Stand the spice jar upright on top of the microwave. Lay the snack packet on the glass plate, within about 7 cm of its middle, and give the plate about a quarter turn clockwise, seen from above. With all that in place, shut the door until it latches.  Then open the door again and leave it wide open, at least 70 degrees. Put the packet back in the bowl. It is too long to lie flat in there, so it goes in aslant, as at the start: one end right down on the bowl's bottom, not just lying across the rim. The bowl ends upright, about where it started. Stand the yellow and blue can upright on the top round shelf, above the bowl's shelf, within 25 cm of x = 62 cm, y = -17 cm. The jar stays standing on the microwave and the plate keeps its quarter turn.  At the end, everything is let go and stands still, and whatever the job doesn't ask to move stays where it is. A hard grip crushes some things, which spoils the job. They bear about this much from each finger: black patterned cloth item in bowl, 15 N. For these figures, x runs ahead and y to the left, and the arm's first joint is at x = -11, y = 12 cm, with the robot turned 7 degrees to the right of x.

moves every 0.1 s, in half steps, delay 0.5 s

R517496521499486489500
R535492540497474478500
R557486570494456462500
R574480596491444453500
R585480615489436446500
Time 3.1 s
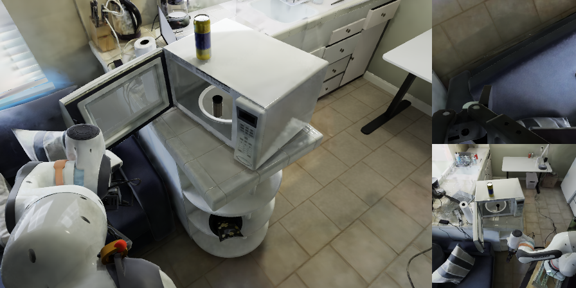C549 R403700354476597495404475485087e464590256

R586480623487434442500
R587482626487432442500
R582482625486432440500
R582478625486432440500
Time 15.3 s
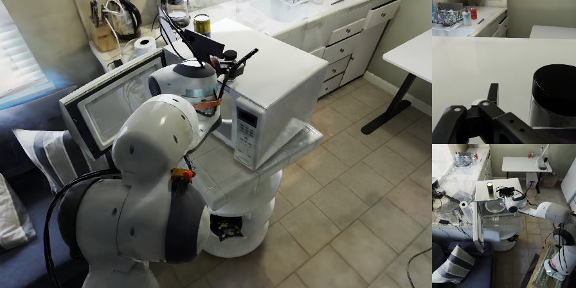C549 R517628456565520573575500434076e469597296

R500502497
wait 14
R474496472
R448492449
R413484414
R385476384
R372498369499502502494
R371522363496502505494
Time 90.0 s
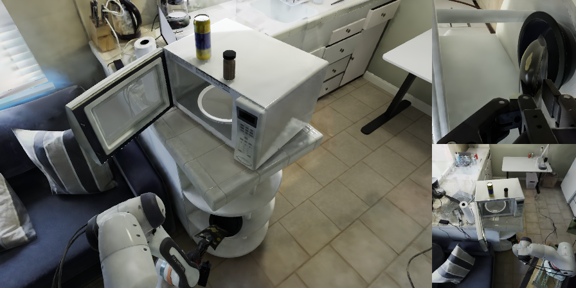C549 R491825381552535578481594470018e436684337

R504498498
R504498498
hold
hold
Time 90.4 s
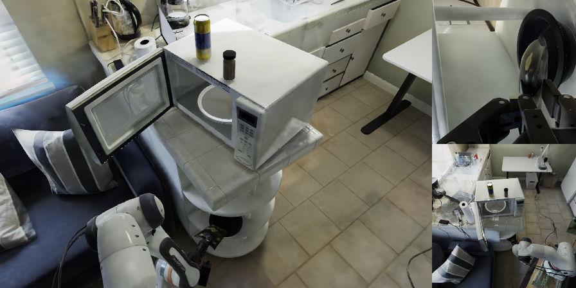C549 R490825382551535578481594470018e435685337

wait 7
R517504521
R531510547
R546518571
R554526590
R554542590500498497500
R549556584
R528576558498494496500e568576500
R512592537500494497500e565588492
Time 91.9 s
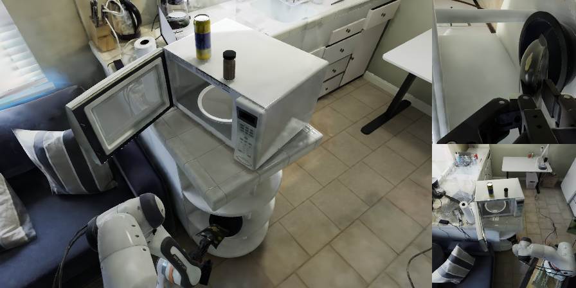C549 R493825384552535578480594471018e436685337

R500592520500494497500
R491584511
R487572513
R485562513e541560484
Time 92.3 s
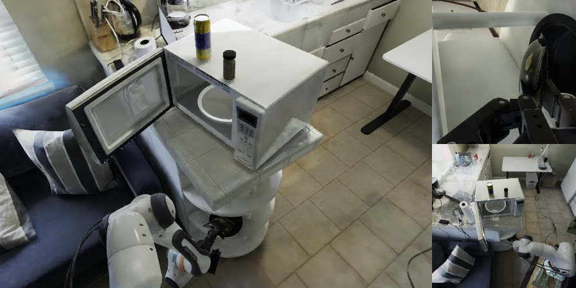C549 R502827396553535577479594472018e443689339

R486544515e536544490
R492530514
R497514513501498496516
R493504512501498496516
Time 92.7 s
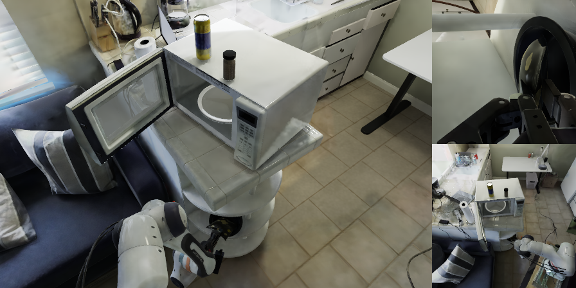C549 R504838397552536578479593471018e450698338

R490502510501498496513
R488504509
R488504506
R491504505
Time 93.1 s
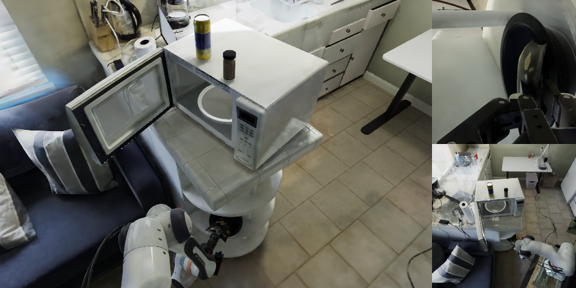C549 R503844398551536578479593470021e453703337

R491504505
R493502505
R496502505
R499504502
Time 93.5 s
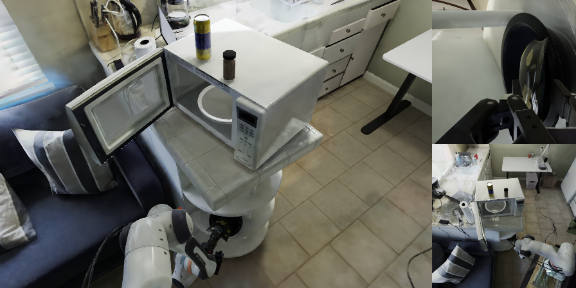C549 R503844398551536578479593471034e454703337

hold
hold
hold
hold
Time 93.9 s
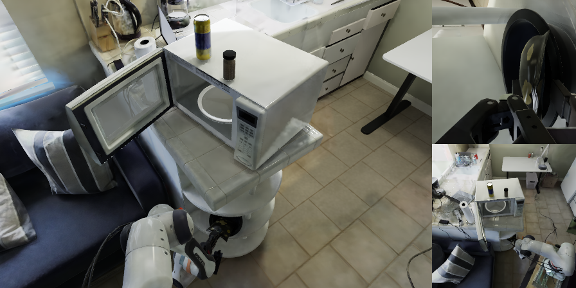C549 R502844399552535578481594470034e454703337

hold
hold
hold
R484488478
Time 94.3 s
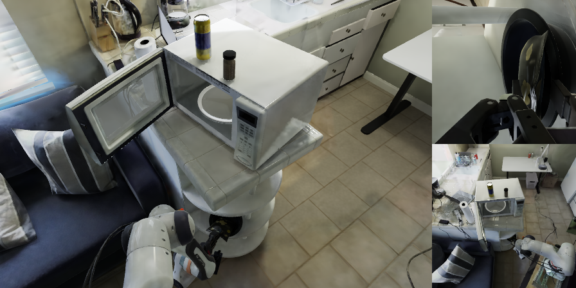C549 R502844399552535578481594471034e455704336

R470478454
R456468430
R445456414
R439430422497498498500
R439404435495500493500e443400521
R436364455490502484500e436360523
R431332471484502478500
